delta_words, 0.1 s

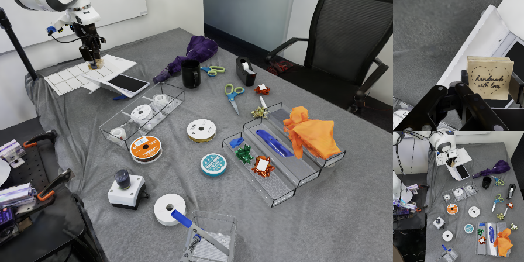R -421 463 927, -1 100 -1, 3 1 100, 52. Camera 612, -3 67 74, 100 5 0

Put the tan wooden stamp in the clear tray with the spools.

R right 19 up 11 near 61 ccw 12 close 39
